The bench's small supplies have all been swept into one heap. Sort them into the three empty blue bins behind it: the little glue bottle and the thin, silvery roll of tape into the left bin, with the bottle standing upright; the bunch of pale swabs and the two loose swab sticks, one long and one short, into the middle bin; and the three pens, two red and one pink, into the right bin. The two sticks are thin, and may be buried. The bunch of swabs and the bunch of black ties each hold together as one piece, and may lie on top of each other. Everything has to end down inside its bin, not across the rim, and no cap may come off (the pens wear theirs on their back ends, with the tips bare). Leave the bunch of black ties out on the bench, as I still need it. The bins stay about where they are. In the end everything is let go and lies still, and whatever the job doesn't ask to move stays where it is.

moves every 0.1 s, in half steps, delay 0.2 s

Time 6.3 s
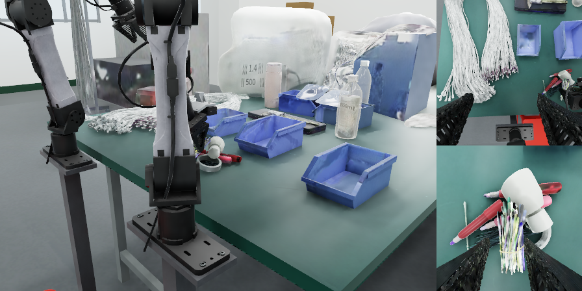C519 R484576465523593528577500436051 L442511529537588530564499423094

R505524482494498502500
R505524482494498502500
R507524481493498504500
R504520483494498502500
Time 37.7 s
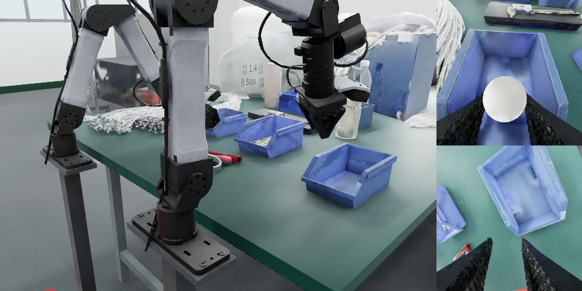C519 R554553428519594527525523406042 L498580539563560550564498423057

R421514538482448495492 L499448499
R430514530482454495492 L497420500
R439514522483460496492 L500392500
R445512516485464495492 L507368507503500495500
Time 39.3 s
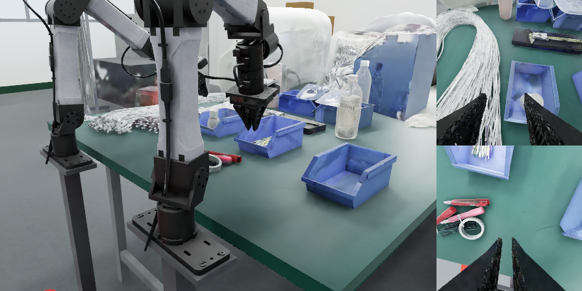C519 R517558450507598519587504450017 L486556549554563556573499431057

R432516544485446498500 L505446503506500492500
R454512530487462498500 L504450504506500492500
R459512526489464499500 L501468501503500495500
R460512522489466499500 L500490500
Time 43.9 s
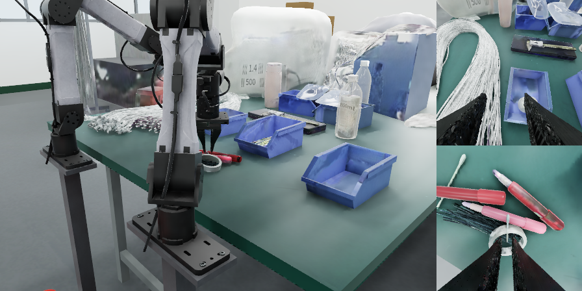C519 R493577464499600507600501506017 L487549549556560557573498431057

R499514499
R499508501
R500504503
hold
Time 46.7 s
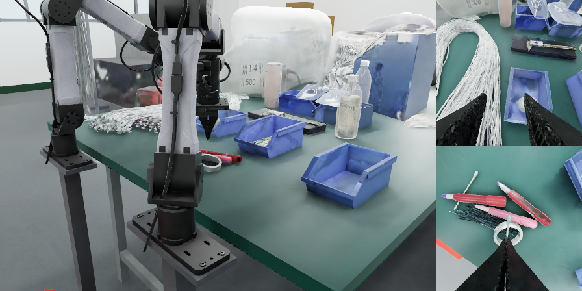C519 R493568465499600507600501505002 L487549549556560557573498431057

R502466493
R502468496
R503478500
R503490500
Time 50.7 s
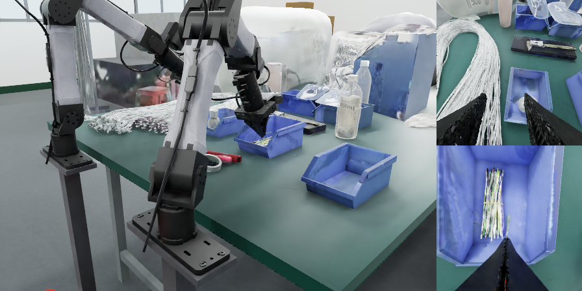C519 R533574488532592522572491431002 L487549549556560557573498431057

R516554497499504496500
R516554497497504497500
R516550497497504497500
R516544497497504497500
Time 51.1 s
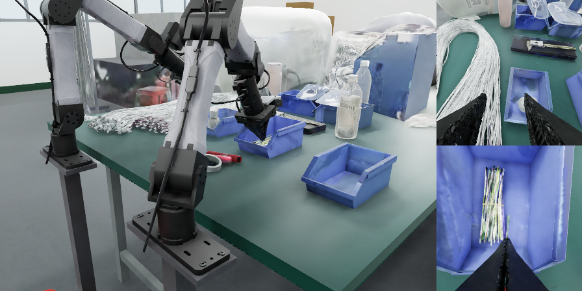C519 R533577488533592523572492431002 L487549549556560557573498431057

R516538494497504497500
R516536494497504497500
R515536492497504497500
R512532492
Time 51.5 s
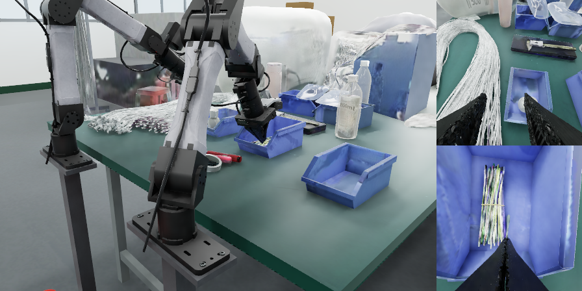C519 R533579489533592523572492431002 L487549549556560557573498431057

R509518495
R505504503
R504496504
hold
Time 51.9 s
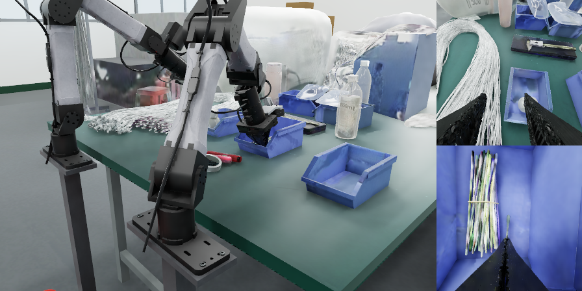C519 R535583487534592521571490430002 L487549549556560557573498431057

hold
hold
hold
R499498499500500500520 L500500500500500500495
R499498499500500500520 L500500500500500500495
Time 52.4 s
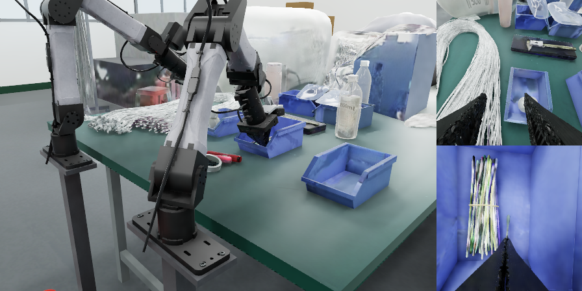C519 R535583488535591522570490430002 L487549549556560557573498431057

R499498499500500500513 L500500500500500500492
L501500501500500500492
L500500500500500500492
L500500500500500500492
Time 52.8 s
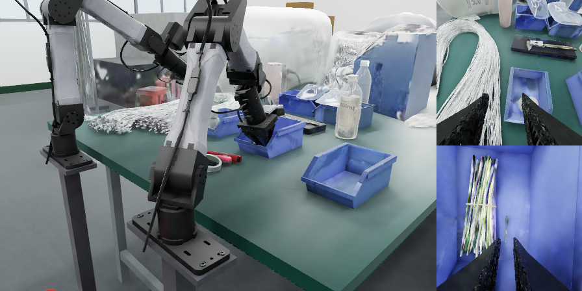C519 R535583488535591521570490429021 L487549549556560557573498431046

L500500500500500500492
L500500500500500500492
L500500500500500500492
L500500500500500500492
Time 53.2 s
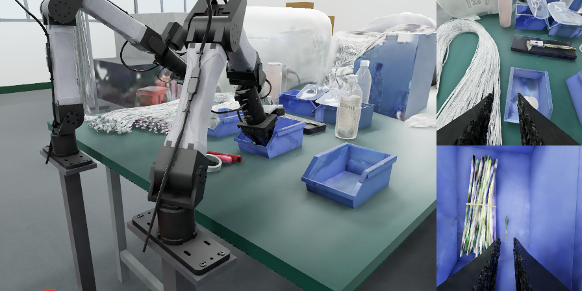C519 R535583488535591521570490429021 L487549549556560557573498431035

L500500500500500500492
L500500500500500500492
L500500500500500500494
hold
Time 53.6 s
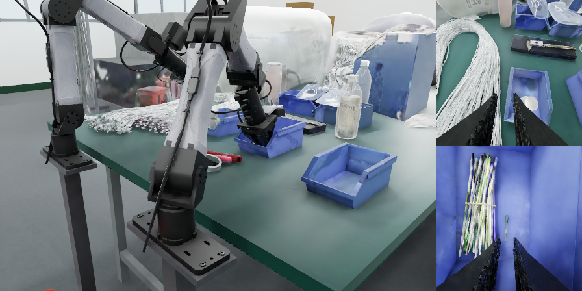C519 R535583488535591521570490429021 L487549549556560557573498431025

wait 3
R499474501 L501504477500502506500
R500452500 L504510454499506514500
R502424496 L505516427499510523500
R503396495501502499500 L500522406497512530500
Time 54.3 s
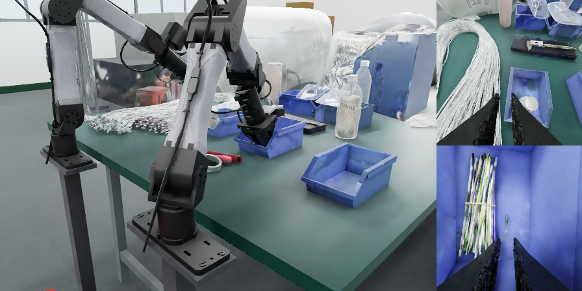C519 R535584487534592520570489430021 L487549548556560557572499431021

R507370496504502499500 L491522402496510535500
R507388496506504498500 L479512431498504528500
R513402475503508500500 L476504433500504527500
R514418453499512501500 L477496429500504527500
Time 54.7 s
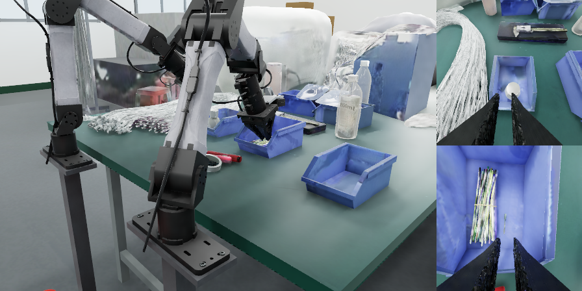C519 R535571488535591522570490429021 L491554533553569550564506424021

R519414440497514503500 L481496418500508530500
R516420454500512500500 L484488434501506523500
R519426449501514499500 L485482438501504523500
R522436438501516499500 L486482435501504523500
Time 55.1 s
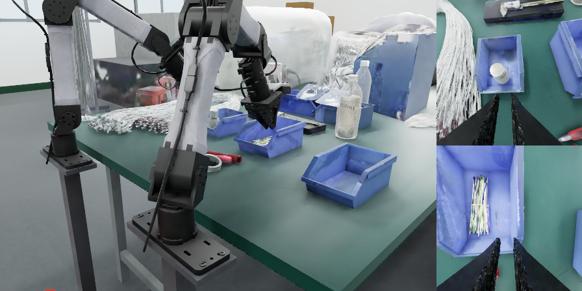C519 R538564481535592518566490425021 L491558521547576545557512419021

R528444420500520500500 L488486423500506527500
R523458429499518501500 L488490438500506524500
R519474425496518501500 L482502441500506527500
R516488422494518502500 L480512438498506531500
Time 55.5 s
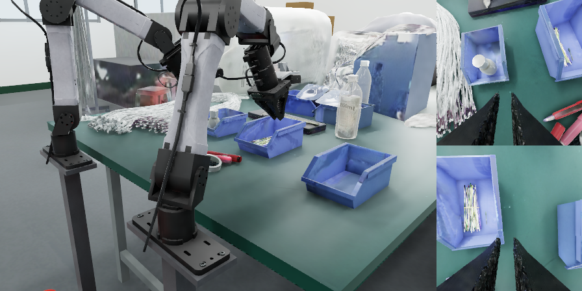C519 R542556472537591517559491419021 L492557509544580541550516415021

R520492408494520502500 L481516424498508534500
R519484427497518500500 L483508435498508528500
R520478429499518499500 L480506438498506528500
R520480426500518500500 L478508436500508530500
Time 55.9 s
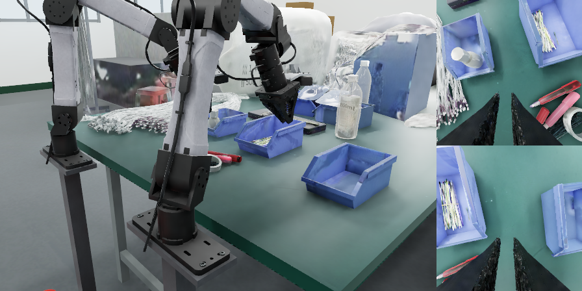C519 R546557461537592511550490414021 L493560498538585535541519411021

R524484412499522501500 L482510422499510533500
R521484430500518500500 L478508436500510530500
R520482435499516499500 L475508439500510530500
R516486430499516499500 L473508436498510531500
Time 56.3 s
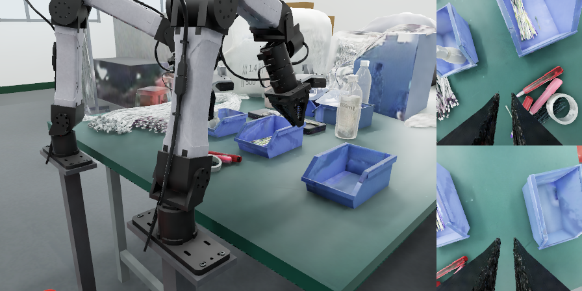C519 R550555450538592507541490409021 L495562486532589531532520408021

R522486416499520499500 L478510421495514534500
R520484432500516497500 L477508432495512528500
R521482436500516497500 L472508432494512529500
R521484433500516497500 L469510431494512532500
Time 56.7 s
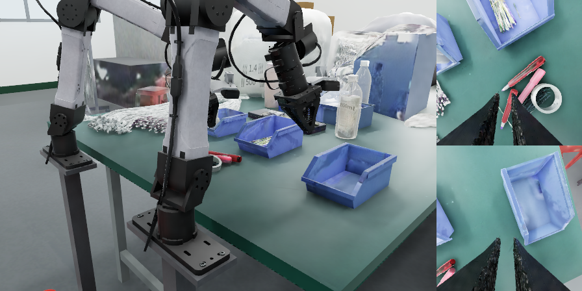C519 R553555439538592503532490406021 L496564476527592527523521405021

R523486424499518496500 L474510422492514534500
R519486437499514496500 L472508432494512529500
R516484449500510494500 L467506441495512528500
R515484457500508494500 L466504455497508527500
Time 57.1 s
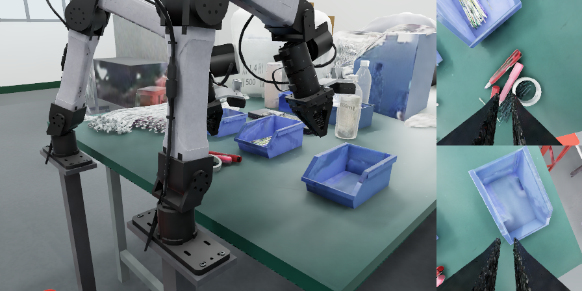C519 R556555429538592499523490403021 L497566466522595522516519403021

R517486459500508494500 L469502458498508525500
R518484466500506494500 L468502461498508525500
R514484474500502494500 L467500468499506523500
R513486478500502494500 L468498475500506521500
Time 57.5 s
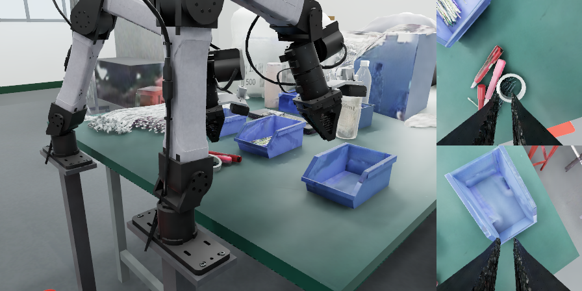C519 R558555421538592496515489402021 L498568458516597517508516402020

R511486479 L467498481500504521500
R511486482500500494500 L467498481502504520500
R511484482500500494500 L467498481502506520500
R511484482500500494500 L466498479502506520500
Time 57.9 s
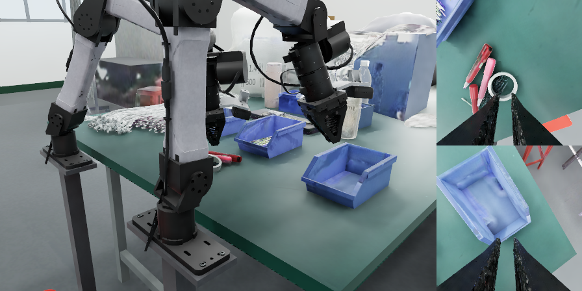C519 R559555418538592495512489401021 L498569454514598515506514401020

R509484486500500494500 L468496485503504519500
R506486492500498494500 L468496491505502517500
R506486498500496494500 L466494498505502517500
R504486499500496494500 L467494499503502516500
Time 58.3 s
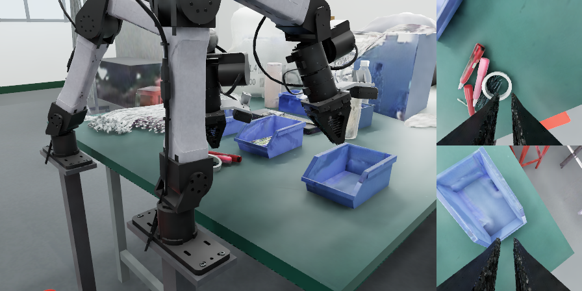C519 R560554416538592494510489401021 L498569452513598513503513401020

R504486499500496494500 L467494499505502514500
R504484499500496494500 L469494501505502514500
R504486499500498494500 L472494501505500514500
R504492499 L474496504503500513500
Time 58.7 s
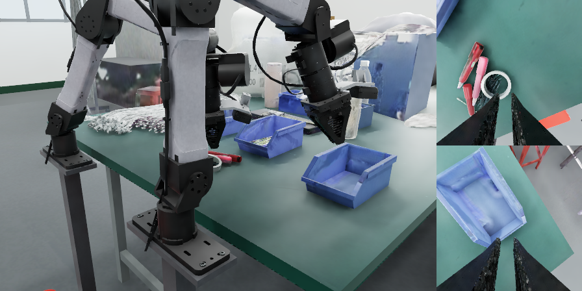C519 R560554416539592494511489401021 L497569451511598513503513401020

R504498499 L477500504504500510500
L480504504502500509500
L487502503
L494502502
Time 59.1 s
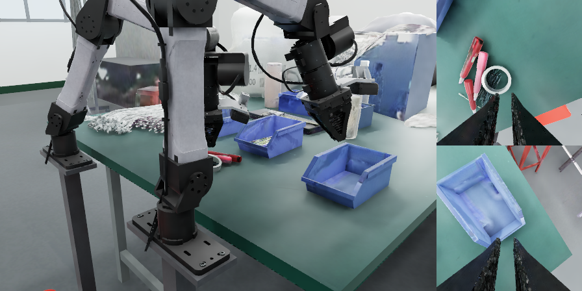C519 R561553416541591494511489401021 L495568451507599515501515401020

hold
hold
hold
L501520499501500501500
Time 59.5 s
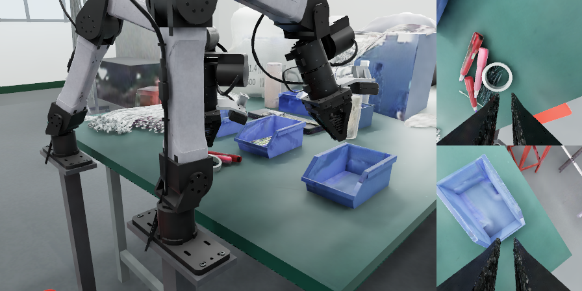C519 R561553416541591494511489401021 L494568451506599515501515401020

L503538497502500506500
L503556497502500506500
L504560496502500506500
L507554496
L512544495499500499500
L512532495
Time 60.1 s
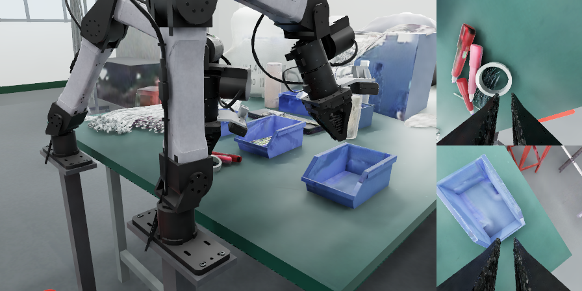C519 R561553416541591494511489401021 L493575452500599517501517401020

L513528494
L510528496
L509530498
L507532499
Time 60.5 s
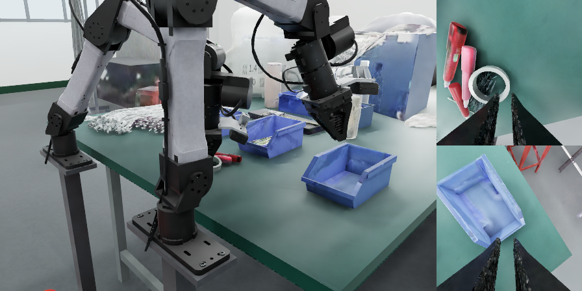C519 R561553416541591494511489401021 L493579451499599517501517401020

L510532499
L510532499
L510526499
L510520499
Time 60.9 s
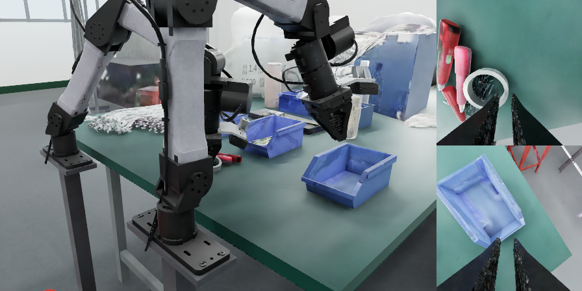C519 R561553416541591494511489401021 L493582451499599517500517401020

L510514499
L510512499
L507512499
L508512501
